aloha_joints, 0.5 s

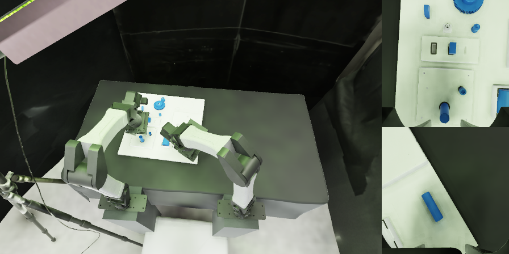R joints 53 103 70 -55 26 87, 223 -11 36, 37 -24 -90, -56 -83 -1, 60. L joints -7 85 61 -46 -2 -6, 287 215 81, 34 -1 -94, -1 -100 1, 42. Camera -170 -43 932, 52 3 -86, 6 -100 1
[-0.119, 1.487, 1.067, -0.801, -0.028, -0.105, 0.57, 0.925, 1.805, 1.229, -0.964, 0.451, 1.511, 0.81]

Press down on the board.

[-0.112, 1.514, 0.981, -0.692, -0.025, -0.095, 0.57, 0.929, 1.833, 1.185, -0.896, 0.449, 1.515, 0.80]
